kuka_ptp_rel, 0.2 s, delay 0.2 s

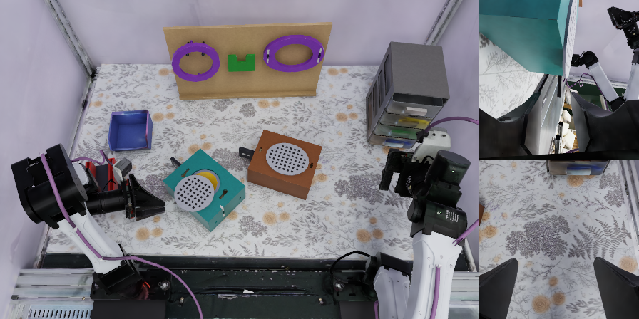R joints -21 38 41 -38 -11 -7, 228 -360 202, 82 -11 -56, -13 -99 -1, 79. L joints 30 108 42 -63 72 42, 196 244 81, 30 -92 -24, 6 -24 97, 31. Camera -173 12 972, 50 2 -87, 1 -100 -2

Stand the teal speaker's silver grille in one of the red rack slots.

R: GRIP(79.7)
L: PTP_REL {A1 -5.21, A2 -7.16, A3 -5.89, A4 18.60, A5 2.68, A6 -20.13}
L: GRIP(29.7)
